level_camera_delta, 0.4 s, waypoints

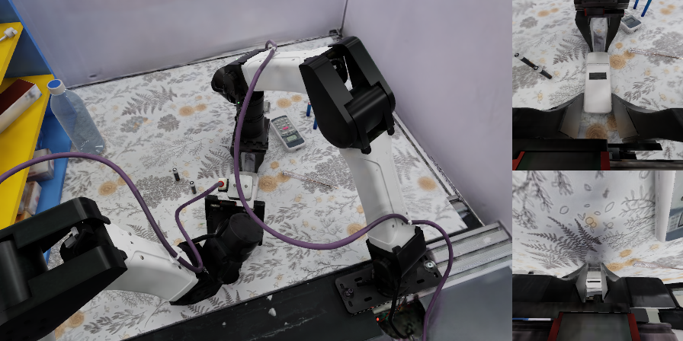R -18 688 492, 1 100 -5, 99 -2 -14, 27. L -37 680 367, 12 37 92, 99 -1 -12, 55. Camera 702, 0 82 57, 100 0 0

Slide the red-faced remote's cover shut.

R496492482502501502499 L500500500499500501485
